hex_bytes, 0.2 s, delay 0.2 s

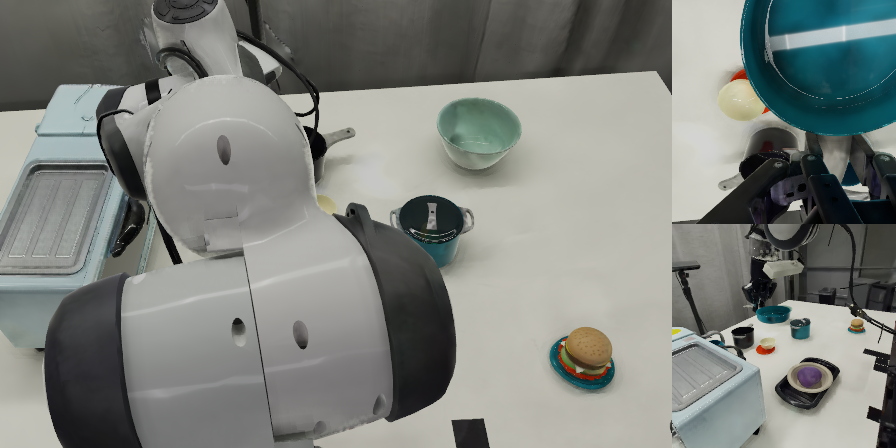R -157 680 680, 0 96 28, -100 -1 4, 26. Camera 938, -1 77 63, 100 1 0

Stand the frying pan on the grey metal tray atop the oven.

80B9757D17FA7F97F9FFF
